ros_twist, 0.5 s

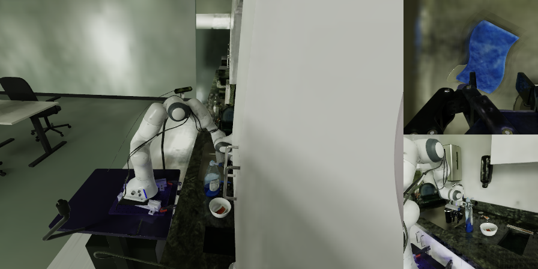R 533 157 -44, -15 4 -99, -3 100 5, 53. Camera 388 -977 902, -2 88 -47, 100 3 0

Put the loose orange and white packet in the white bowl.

twist: {linear: {x: 0.113, y: -0.173, z: 0.142}, angular: {x: 0.18, y: -0.28, z: 0.73}}
gripper: {position: 0.053}
